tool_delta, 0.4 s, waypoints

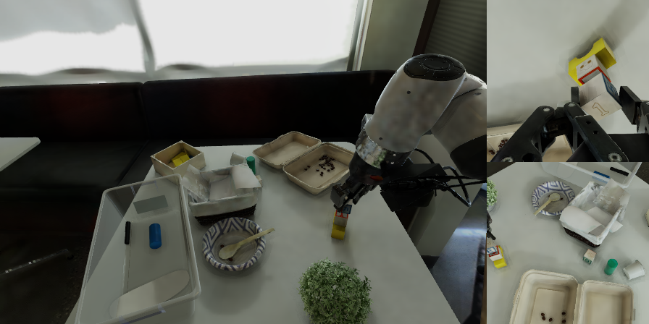R 212 445 446, -12 96 24, -88 0 -47, 42. Camera 544, -4 57 82, 100 7 0

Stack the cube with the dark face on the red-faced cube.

R501501515499499498460
